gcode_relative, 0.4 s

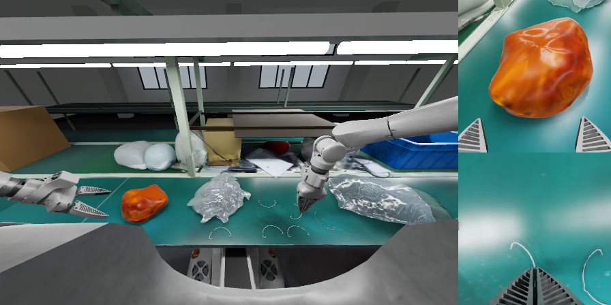R 152 -319 36, 1 0 -100, -15 -99 0, 1. L 146 582 98, 41 -41 -82, -85 -50 -18, 119. Base. Camera -245 25 580, 87 0 -49, 0 -100 -1

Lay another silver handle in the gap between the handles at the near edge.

T1 G91 G1 X-6.8 Y42.2 Z2.5 A0.2 B-0.2 C15.6 S0.0
T2 G91 G1 X0.0 Y0.0 Z0.0 A0.0 B0.0 C0.0 S118.9
